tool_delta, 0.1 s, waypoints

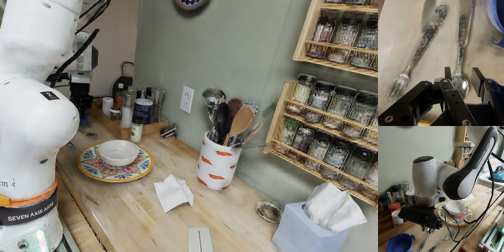R -391 438 955, 0 100 -1, 36 1 93, 32. Camera 513, 7 38 92, 98 -18 0

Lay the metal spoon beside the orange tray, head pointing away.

R492509545500501500500
